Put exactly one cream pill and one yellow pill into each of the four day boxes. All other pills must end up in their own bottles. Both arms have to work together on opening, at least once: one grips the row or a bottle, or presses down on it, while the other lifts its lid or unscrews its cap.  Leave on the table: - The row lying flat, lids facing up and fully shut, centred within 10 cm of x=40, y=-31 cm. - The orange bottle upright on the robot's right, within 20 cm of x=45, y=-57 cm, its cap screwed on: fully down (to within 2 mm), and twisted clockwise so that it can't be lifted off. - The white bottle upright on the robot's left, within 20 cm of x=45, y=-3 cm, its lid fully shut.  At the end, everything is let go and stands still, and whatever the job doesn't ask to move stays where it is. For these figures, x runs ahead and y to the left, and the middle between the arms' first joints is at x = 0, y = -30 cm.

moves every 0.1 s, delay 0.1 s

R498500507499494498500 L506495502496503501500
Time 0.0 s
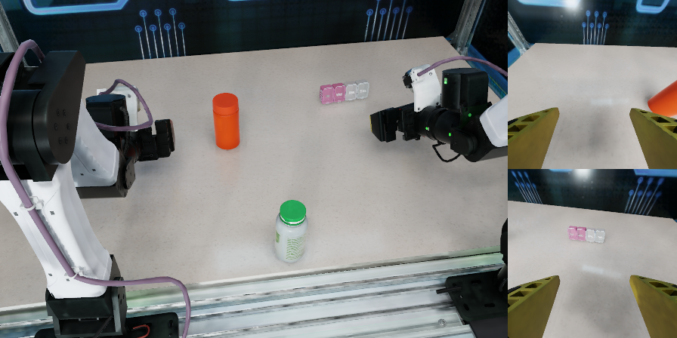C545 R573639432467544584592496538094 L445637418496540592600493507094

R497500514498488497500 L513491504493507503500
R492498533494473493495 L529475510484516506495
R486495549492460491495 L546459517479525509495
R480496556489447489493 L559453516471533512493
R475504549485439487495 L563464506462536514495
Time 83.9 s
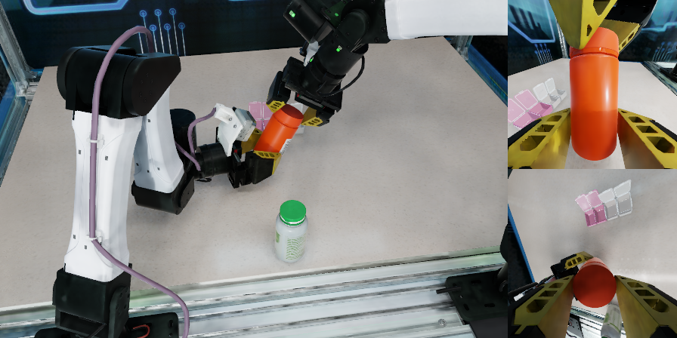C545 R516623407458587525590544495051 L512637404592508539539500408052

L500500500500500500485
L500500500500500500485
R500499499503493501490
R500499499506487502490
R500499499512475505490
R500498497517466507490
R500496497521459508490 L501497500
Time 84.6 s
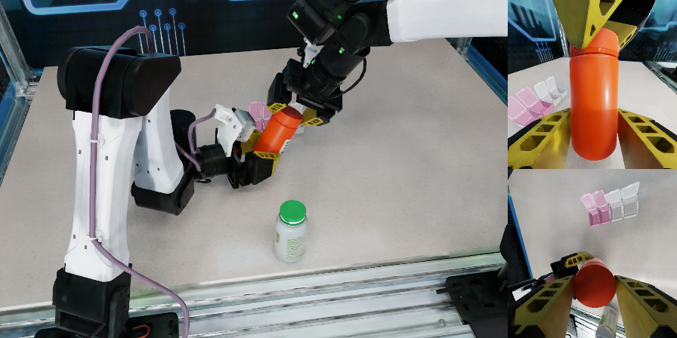C545 R516624407454585524588546507051 L511638404591509540540499408052

R500494497523456508490 L501496500
R500493497524455509490 L500495501
R501493496525455509490 L500495501
R501493496525455510490 L500495501
R502493496526455510490 L501495501
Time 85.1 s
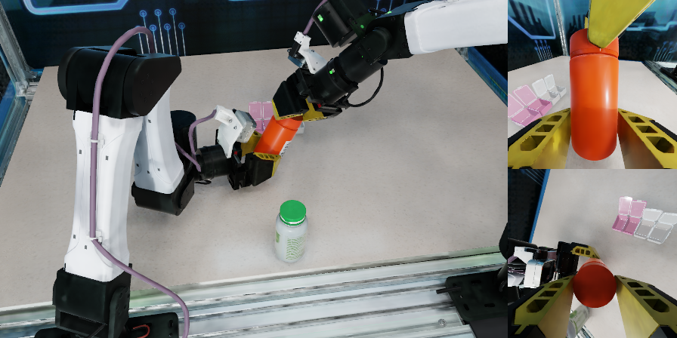C545 R515624408435575514567547557051 L511639404591510539540498408052

R502493496526455510490 L500495501
R502496497525455510490 L500497501
R502499499522460509490
R502499499518466507490
R504497500513477505490
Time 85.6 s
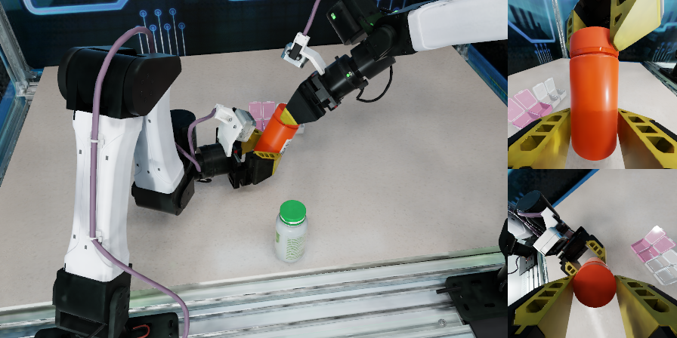C545 R515622408425566497527535590051 L512638403592508539539500408052

R505495500508486503490
R509487502504493502490
R512481503502496501490
R513479503
R513480503
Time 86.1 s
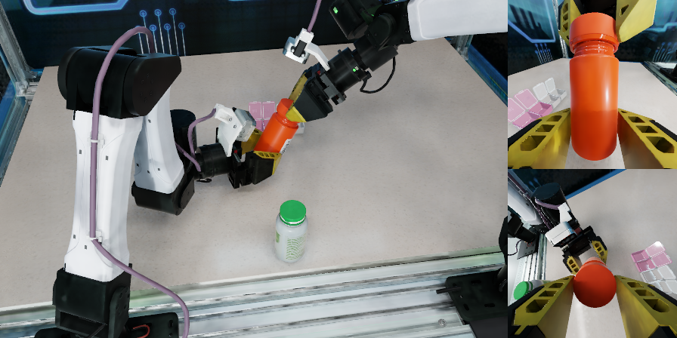C545 R516619408424564490508525596051 L512638404592508539539500408052

R511485502
R507490496
R505492493
R503492493
R503492494
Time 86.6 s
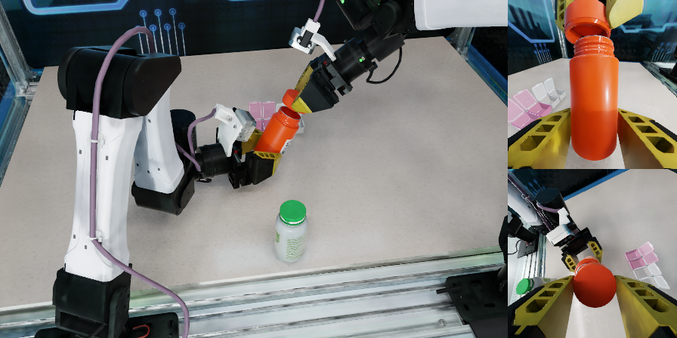C545 R518617411424564491509524597051 L512638403592508538538500408052

R503491494
R502491495
R501491496
R501491497
R500492498
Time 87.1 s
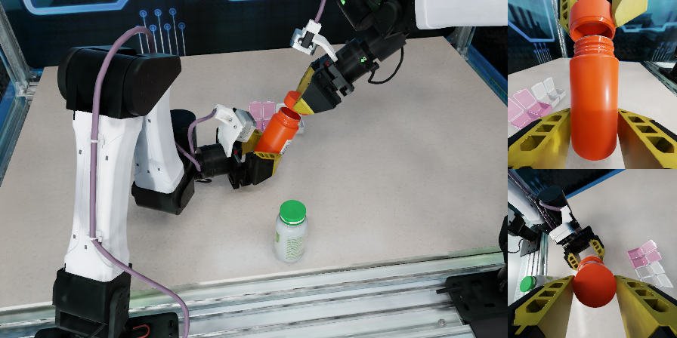C545 R519617410424564489508525596051 L512638403592508538538499408052

R500494499
R500498500
hold
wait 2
R507507502499505498490 L496499499498501505490
R515514504499510495490 L493499497497502510490
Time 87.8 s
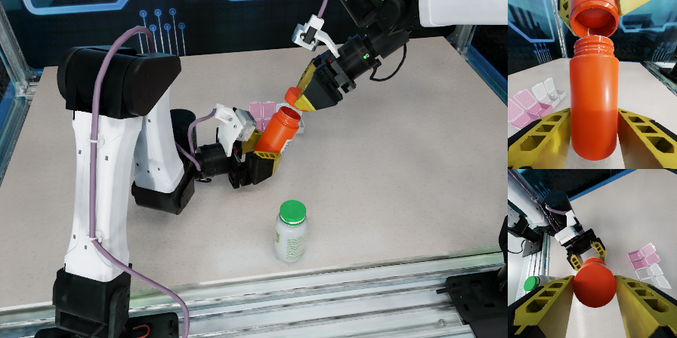C545 R519615409423563489507525597051 L512638403592509538538499408052

R534530508499522488490 L485499491493505521490
R550546513499533482490 L477505486488507531490
R562557519499542477490 L470514478482509539490
R568566523498547473490 L468519472479511545490
R570567527499549472490 L466530465474510550490
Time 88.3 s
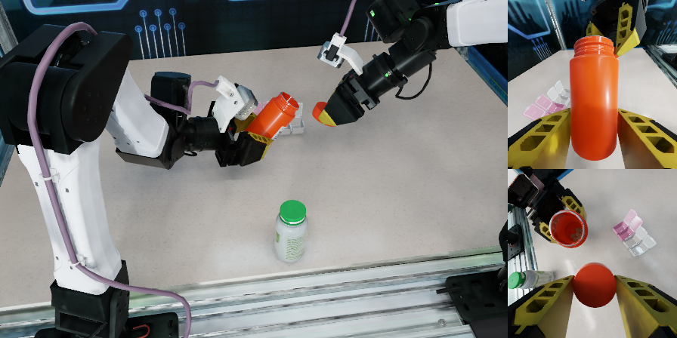C545 R534625409433574507537524590051 L507629405589530536534510407052

R573562530501551472490 L462537459471509555490
R565554529503545475490 L469539458472509557490
R557548526505539479490 L477539459474509557490
R539539521505528485490 L486541459476509553490
R526537514504519489490 L487550463477506550490
